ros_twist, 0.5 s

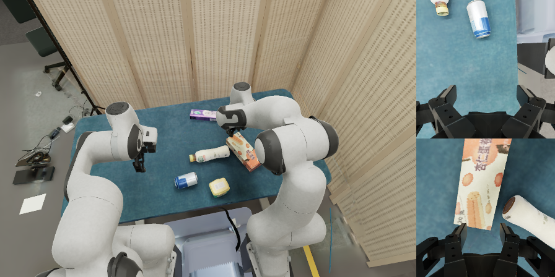R 546 -177 140, 0 1 -100, -64 77 1, 48. L 325 249 304, -2 -1 -100, -100 2 2, 85. Camera -168 11 1176, 55 -3 -83, -9 -100 -2

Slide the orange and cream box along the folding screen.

right_twist: {linear: {x: 0.050, y: 0.016, z: -0.036}, angular: {x: 0.01, y: 0.00, z: -0.18}}
right_gripper: {position: 0.043}
left_twist: {linear: {x: 0.000, y: 0.000, z: 0.000}, angular: {x: 0.00, y: 0.00, z: 0.00}}
left_gripper: {position: 0.085}
